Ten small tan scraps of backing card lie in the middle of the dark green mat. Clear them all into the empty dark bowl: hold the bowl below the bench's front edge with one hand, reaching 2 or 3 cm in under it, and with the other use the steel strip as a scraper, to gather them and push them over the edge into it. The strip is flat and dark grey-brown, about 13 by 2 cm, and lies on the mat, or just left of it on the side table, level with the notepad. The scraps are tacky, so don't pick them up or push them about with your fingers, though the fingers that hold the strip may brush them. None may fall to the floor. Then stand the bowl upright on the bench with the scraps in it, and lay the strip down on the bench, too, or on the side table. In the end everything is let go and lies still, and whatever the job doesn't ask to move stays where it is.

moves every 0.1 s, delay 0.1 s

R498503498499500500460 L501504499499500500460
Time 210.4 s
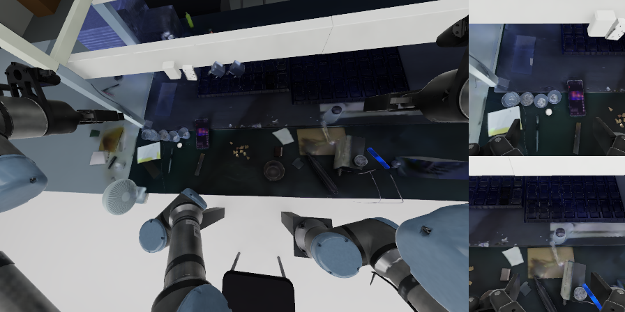C572 R572593305502589546600499497088 L389591309500587549600500499088

R496507497499501501460 L503508497498501500460
R489519491496502503460 L508524492496502500460
R482530486494504504490 L514538487493503501490
R470549477491506507463 L522560480489505501460
R461563470488508509478 L528578474485506501472
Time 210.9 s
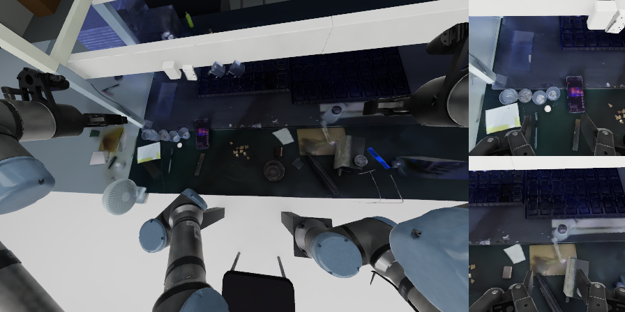C572 R569598303501590543600502495047 L391597307501589545600501497049

R454576464486509511489 L534592469482507502487
R449584460484510512489 L537602465481508502489
R446589457483511513500 L539607463480509502492
R445591456482511513500 L539609462479509502500
R444592456482512514500 L539611462479509502500
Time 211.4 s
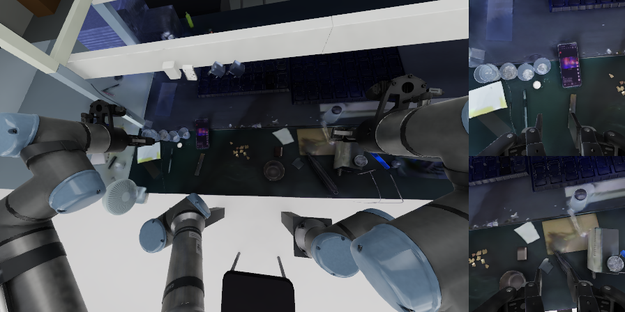C572 R554622292492595530598513484036 L401626297502596527599501489037

R444593457481512514500 L538611462478509502500
R447592460481512514500 L534609465478509502500
R451590464481512514500 L531605468479509502500
R458583470485509511500 L525596473484507501500
R463576476490506507500 L521587478489505501500
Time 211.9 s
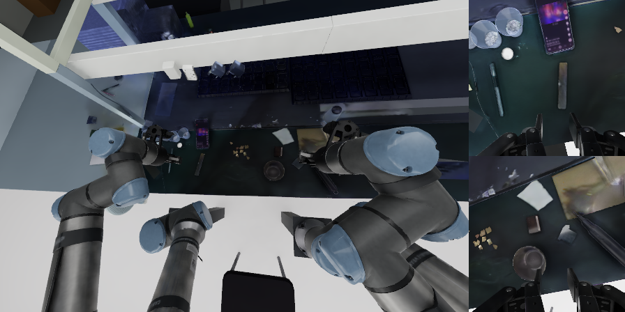C572 R537649281480597513592523469036 L411659287501600505598500480037

R469571483494504504500 L516580483494503501500
R473567488497502502500 L512576487497502501500
R479558492 L508565491
R484549496 L505555494
R490534498 L503538496
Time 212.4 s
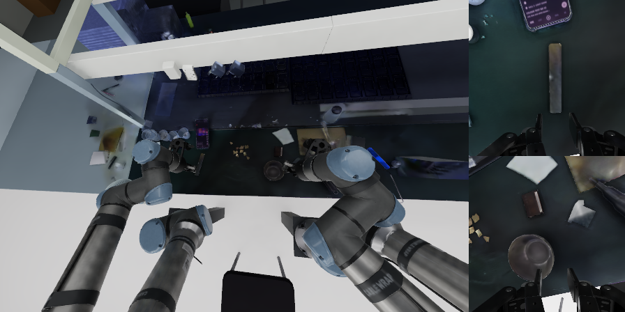C572 R529669278477597509590525465036 L415682283500600500597500477037

R494522499 L502524497
R497512499 L501513498
R499506499 L501507499
R499503500 L501503499
hold
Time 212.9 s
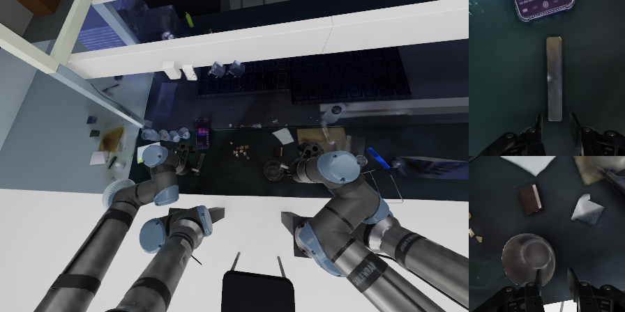C572 R527675277477597509590525465036 L415687282500600500597500477037

hold
hold
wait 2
R499507501 L499507501
R497514503 L499515501
R495521503 L499520501
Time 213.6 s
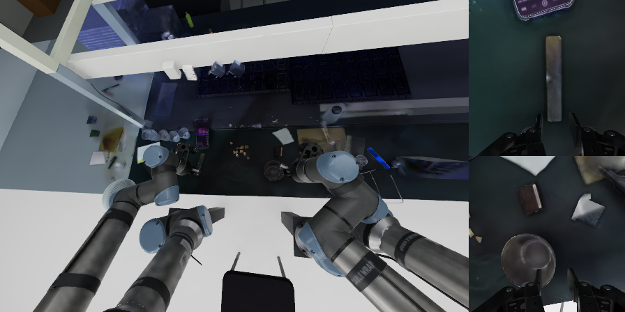C572 R527676278477597509590525465036 L415688282500600500597500477037

R494526504 L500523501
R493528503 L500519500
R494528503 L500515500
R494524502 L500510500
R495521502 L500506500
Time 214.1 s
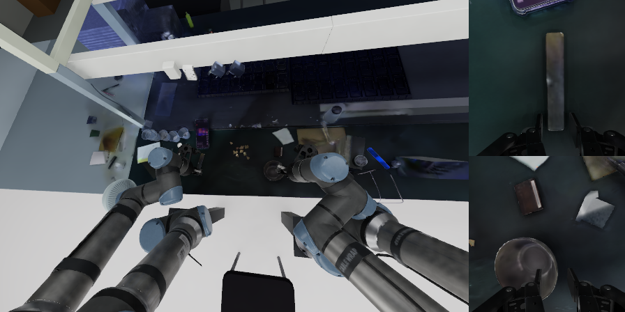C572 R525684279477597509590525465036 L415694282500600500597500477037

R497514501 L500503500
R498509501
R499505500
R500502500
hold
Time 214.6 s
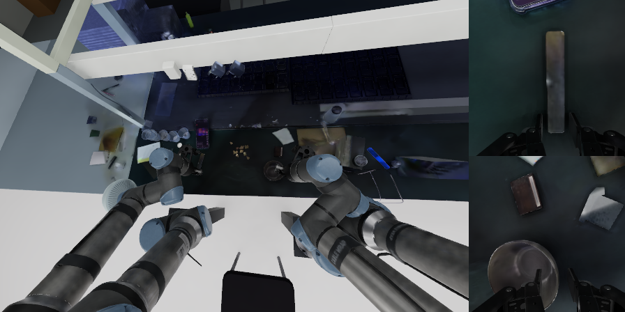C572 R524687279477597509590525465036 L415695282500600500597500477037

hold
hold
R500500500500500500464 L500500501500500500479
R500500500500500500464 L500500501500500500479
R500499500500500500464 L500500501500500500479
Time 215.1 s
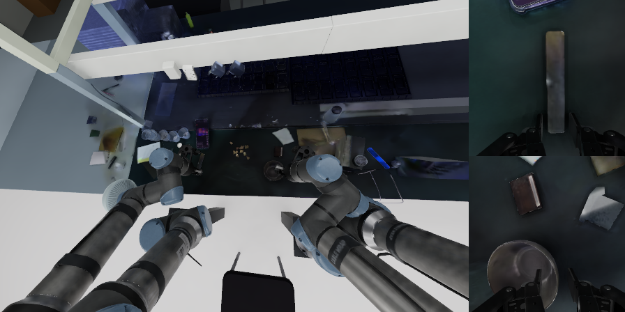C572 R524687279477597509590525465036 L415695282500600500597500477037

hold
R500499500500500500478 L500491502500500500486
R500499500500500500493 L501481503500500500494
R499491500500500500495 L507473510500506500494
R498482499500500500495 L512467518500512500494
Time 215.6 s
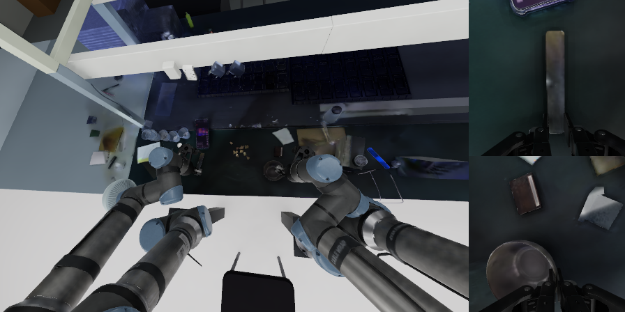C572 R525687279477597509590525465005 L416693283500600500597500477022

R489475487500507500495 L521473531500523500490
R480470475500513500495 L529479542500532500490
R468477458500522500495 L535487551500539500490
R470484462500520500495 L529494541500532500490
R465492453500525500495 L531497545500534500490
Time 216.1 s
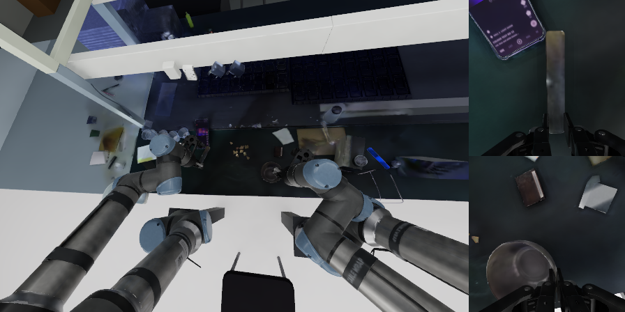C572 R519679272478597511585524454005 L423686294500600500587500450022

R473498462500520501495 L523499533500525500490
R467501455500524501495 L527500539500529500490
R473502463501519501495 L520500529500522500490
R466502454501524500495 L525500537500527500490
R473502463501519500495 L519500528500521500490
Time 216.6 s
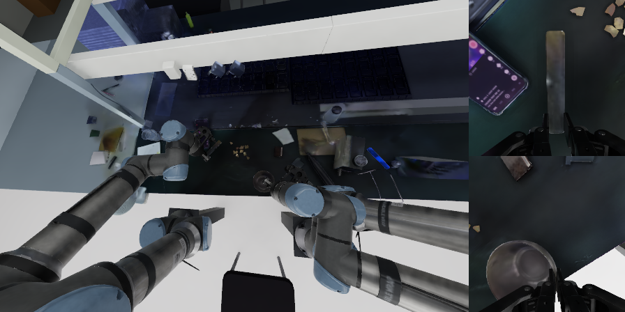C572 R509679260481597516573525436005 L431685304500600500570500428022

R465502453500525500495 L525500536500527500490
R458501444500529501495 L530501543500532500490
R450501433500535501495 L535501551500538500490
R445502426501538500495 L539502557500543500490
R445510425501540500495 L536509553500540500490
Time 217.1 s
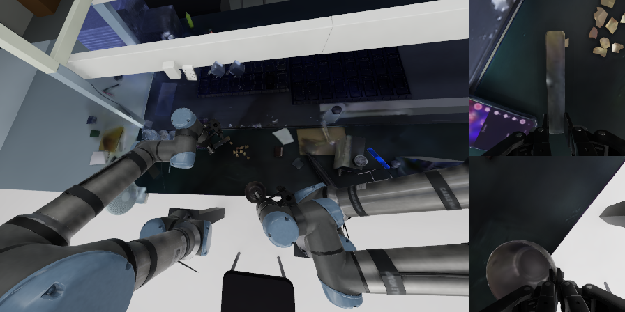C572 R496680245487597520551524417005 L440685317500600500543500410022

R447518426501541500495 L531517546500536500490
R457536441501532501495 L523524533499525500490
R468551455500522501495 L515529522500516500490
R480561471500512501495 L509526512500509500490
R489567483500506500495 L505520506500504500490
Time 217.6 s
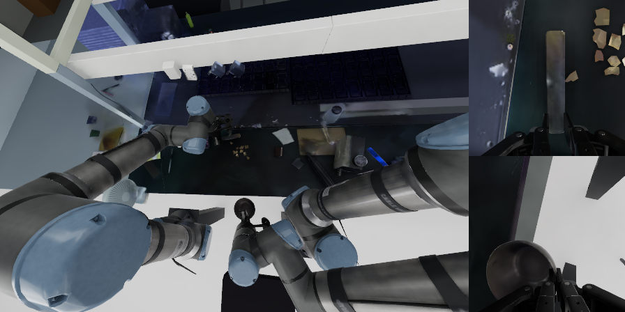C572 R482688227494597524520525405005 L448691328500600500515500401022

R496563493 L502513503500502500514
R499557498 L501508501
R501544509 L500505500
R501534518 L500504499
R501521527 L500503499
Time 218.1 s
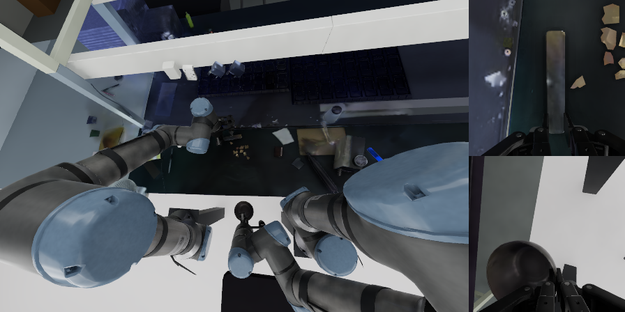C572 R480705226495597524518525405005 L448694329500600500513500401036

R501511533 L500503499500500500487
R501504535 L500502499500500500487
R501500534 L500501499499500500487
R501499526
R501500517 L500501499499500500493
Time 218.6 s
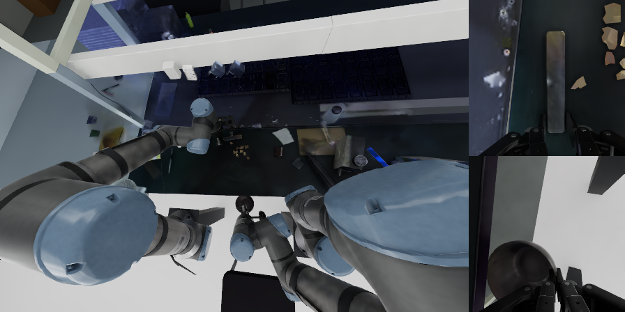C572 R481708235495597524518525405005 L448695329500600500513500401022

R500500510
R500500505
R500500502
hold
hold
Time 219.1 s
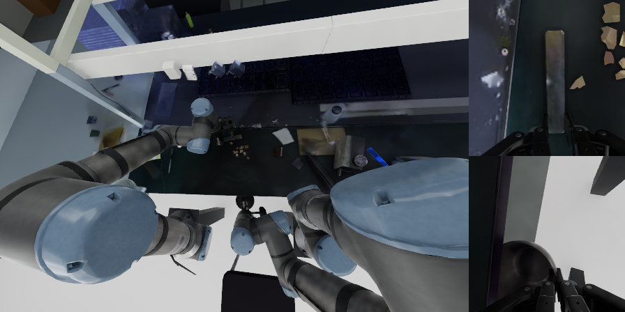C572 R481708238495597524518525405005 L448695328500600499513500401023

hold
L501499494
L502499487501501500500
L504499479501502500500
L505499474
L505499471501503500500
L505499470
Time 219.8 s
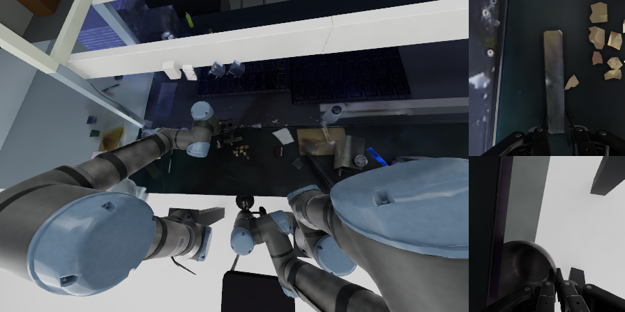C572 R481708238495597524518525405005 L449695323500600500512500401023

L505499469
L505499469
L505499468
L505499468
L505500468
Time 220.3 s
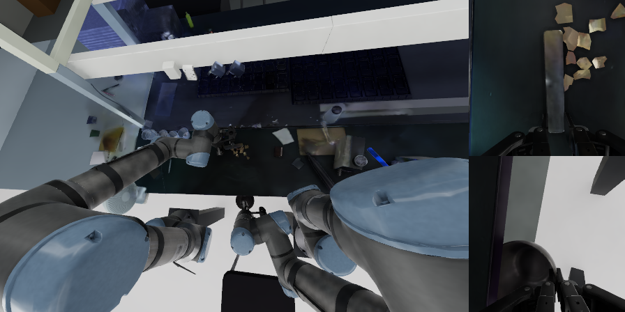C572 R481708238495597524518525405005 L450695314500600500510500401023

L505500468
L505500468500496500500
L505500468500493500500
L506500468500490500500
L507500468500488500500
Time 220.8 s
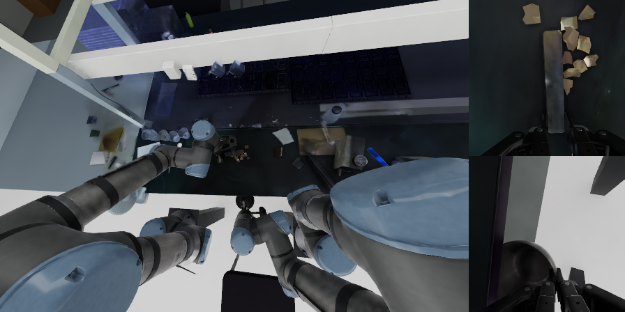C572 R481708238495597524518525405005 L452695305500600500514500401023

L507499468500488500500
L508499468500489500500
L508499469500490500500
L509499469500491500500
L510500469500492500500
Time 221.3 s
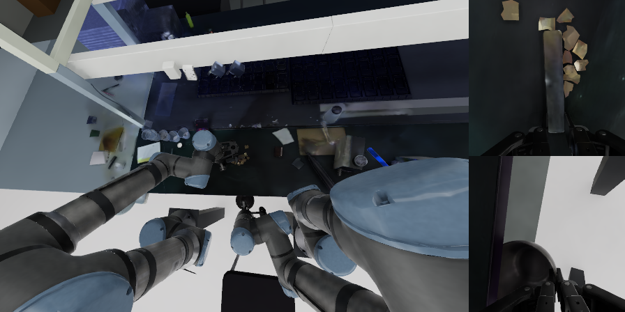C572 R481708238495597524518525405005 L454695295500600500525500403023

L510500469500494500500
L511500469500495500500
L511500469500497500500
L511500469
L511500469500501500500
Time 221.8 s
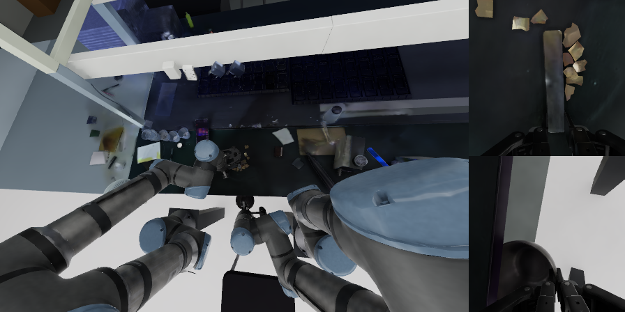C572 R481708238495597524518525405005 L457695286500600500531500405023

L511500470500503500500
L512500470500506500500
L511500469500509500500
L511500469500512500500
L510500469500517500500
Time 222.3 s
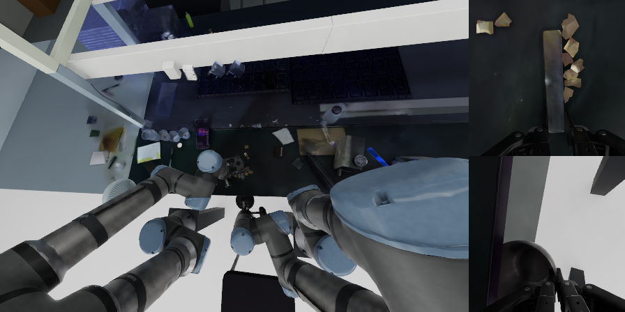C572 R481708238495597524518525405005 L460695277500600500525500403023

L510500469500521500500
L508500471500524500500
L507500474500525500500
L504500481500520500500
L502500487500514500500
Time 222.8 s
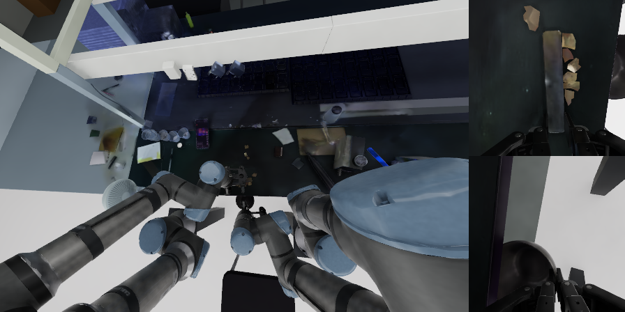C572 R481708238495597524518525405005 L462695268500600500503500400023

L501500493501508500500
L500500496501504500500
L500500498
hold
hold
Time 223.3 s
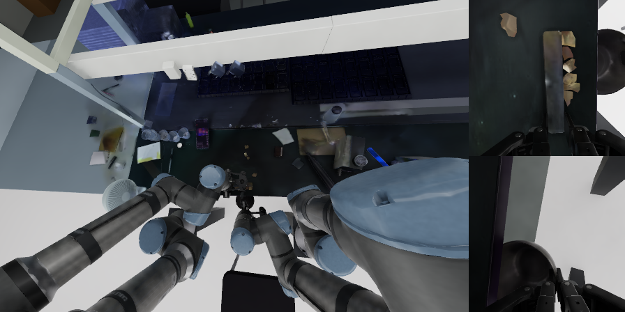C572 R481708238495597524518525405005 L462695267500600500496500400023

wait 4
R500500501 L500500499499504500500
R501500501 L501500498499509500500
R502500502 L501500496499514500500
R502500502 L501500496500518500500
R502500502 L501500495500520499500
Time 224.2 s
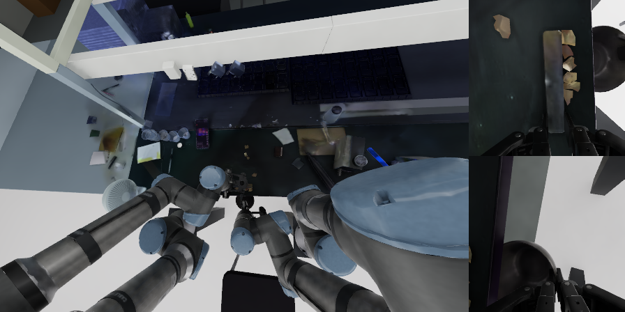C572 R481708238495597524518525405005 L462695266500600500488500401023

L501500495500521499500
R499501501 L501500494500522500500
R496501500 L501500494500522500500
R490501500 L501500494500520500500
R485500499 L500500494500519500500
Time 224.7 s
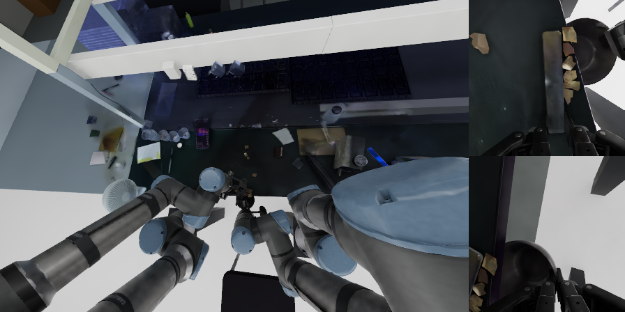C572 R481708238495597524518525405005 L462695265500600500466500406023

R481500499 L499500492500513500500
R479500499 L498500491499509500500
R479504499501500500495 L497500490499505500500
R480507499503500500495 L496500489
R482510499504500500495 L496501489500500500500
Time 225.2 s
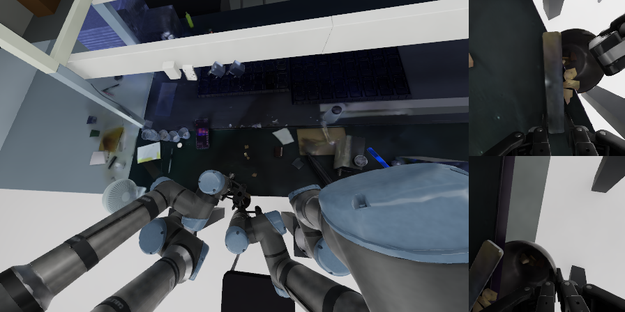C572 R475708238495597525518525405005 L462695262500600500456500410023

R485512499504500500495 L496501489500498500500
R488510498503500500495 L496501489500493500500
R491507498 L496500490500488500500
R493504499 L496500491500483500500
R494502499 L495500491500480500500
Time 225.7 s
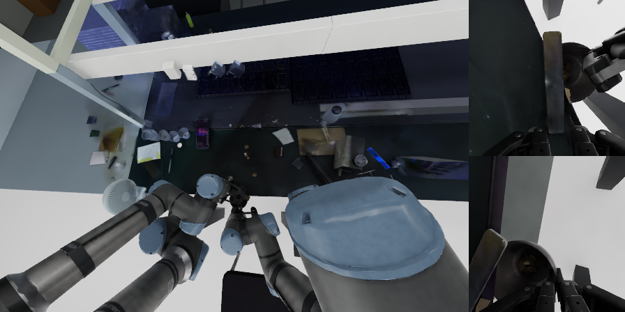C572 R472711239495596528518528406005 L460695259500600500462500408023

R496501499 L496500491500479500500
R497501499 L496500491500480500500
R498501499 L497500494499485500492
L498500495499490500492
L499500497499494500492
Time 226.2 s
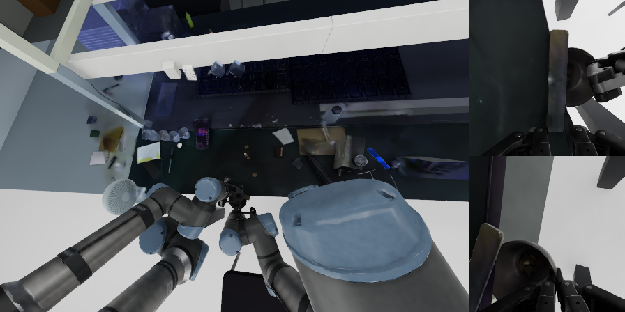C572 R471711238495596528518528406005 L459695257500600500480500402023

L499500499500497500490
L500493505500498500493
L500485510500499500494
R507498500 L502479525500499500494
R514497500 L505475540500498500490
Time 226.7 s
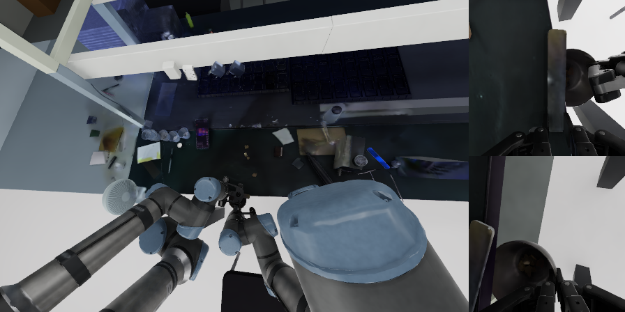C572 R471711238495596528518528406005 L459693258500600500483500401022

R522495501499500500495 L509480560500497500490
R528494501 L512486576500495500490
R532493501497500500495 L514492589500494500490
R534493501 L516496597500493500490
R534493501497500500495 L517499601500493500490
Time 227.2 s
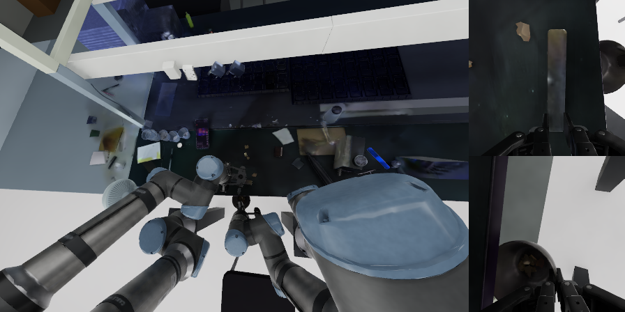C572 R478709238495596527518527405005 L463688278500600500488500401022

R533493501 L517500603500493500490
R525495500 L518501604500493500490
R517497500 L518501603500493500490
R510499500 L516505593500494500490
R506500501 L514508583500494500490
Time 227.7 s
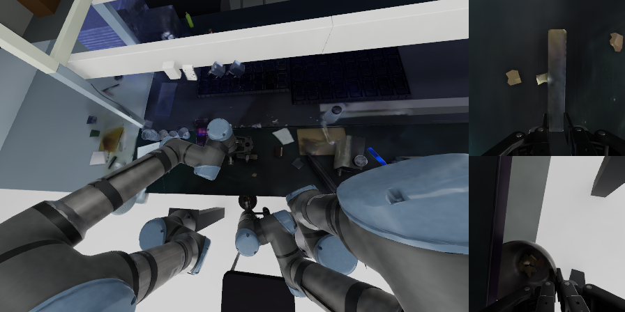C572 R485708238495597525518526405005 L470688309500600500495500400022

R504500501 L510516561500496500490
R503500501 L506523542
L503522525
L502519514
L501513507500500500514
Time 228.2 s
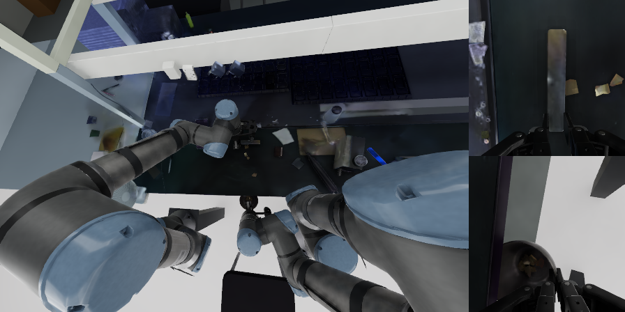C572 R486708238495597525518525405005 L473693323500600500499500400022

L500508504
L500505502
L500503502
L500502501
L500502501500500500487
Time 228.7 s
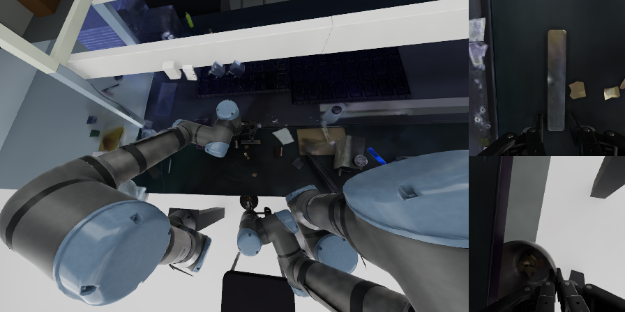C572 R486708238495597525518525405005 L473695324500600500499500400036

L500501501500500500487
L500501501500500500487
hold
L500500500500500500493
hold
